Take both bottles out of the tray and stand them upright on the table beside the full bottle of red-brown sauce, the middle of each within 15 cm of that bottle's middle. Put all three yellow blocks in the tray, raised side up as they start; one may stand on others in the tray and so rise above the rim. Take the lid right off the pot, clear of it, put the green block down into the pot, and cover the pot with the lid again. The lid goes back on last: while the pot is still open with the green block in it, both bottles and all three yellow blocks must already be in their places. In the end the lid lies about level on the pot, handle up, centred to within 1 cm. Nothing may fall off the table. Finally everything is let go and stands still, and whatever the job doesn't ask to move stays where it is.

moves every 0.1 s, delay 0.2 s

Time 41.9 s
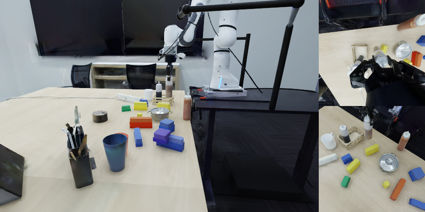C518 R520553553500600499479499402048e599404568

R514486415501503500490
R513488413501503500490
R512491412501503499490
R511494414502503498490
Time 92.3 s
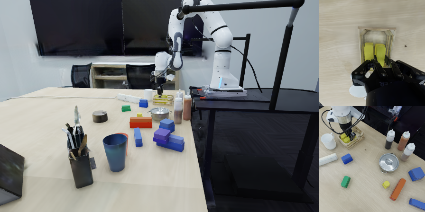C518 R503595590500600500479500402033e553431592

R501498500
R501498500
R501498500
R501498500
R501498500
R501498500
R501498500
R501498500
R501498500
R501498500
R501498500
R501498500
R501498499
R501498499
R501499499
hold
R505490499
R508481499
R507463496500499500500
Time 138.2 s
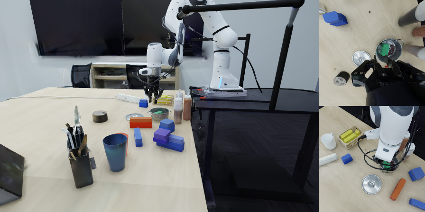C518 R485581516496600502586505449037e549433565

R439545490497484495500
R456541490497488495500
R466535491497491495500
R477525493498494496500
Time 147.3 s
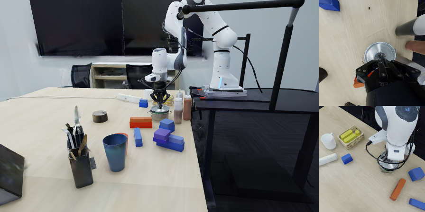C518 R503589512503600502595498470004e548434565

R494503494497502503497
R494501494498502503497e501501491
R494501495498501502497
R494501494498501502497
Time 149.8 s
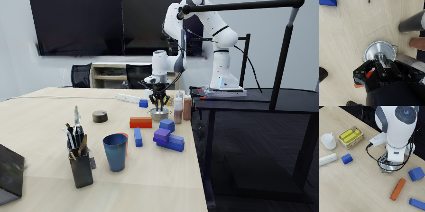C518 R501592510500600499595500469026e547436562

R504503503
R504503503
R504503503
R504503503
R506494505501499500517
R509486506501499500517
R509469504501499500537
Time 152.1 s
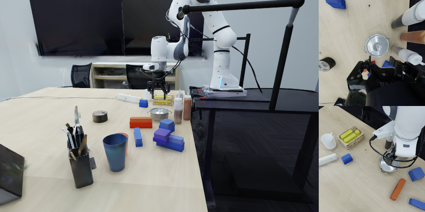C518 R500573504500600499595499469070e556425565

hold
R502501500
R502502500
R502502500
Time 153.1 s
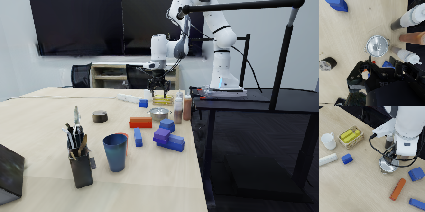C518 R500571505500600500595500469070e557424565

hold
hold
hold
hold
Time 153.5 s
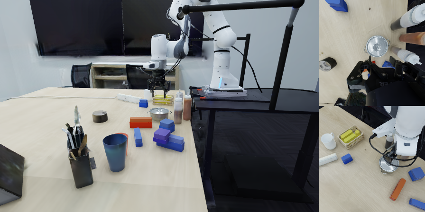C518 R500571505500600500595500469070e557424565

hold
hold
hold
hold
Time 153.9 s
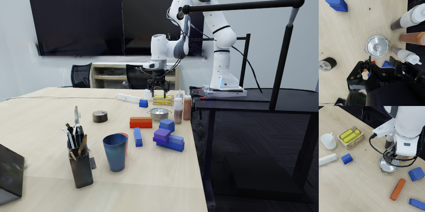C518 R500571505500600500595500469070e557424565

hold
hold
hold
hold
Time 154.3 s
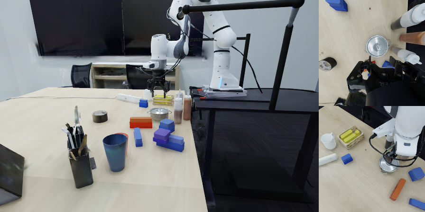C518 R500571505500600500595500469070e557424565

done
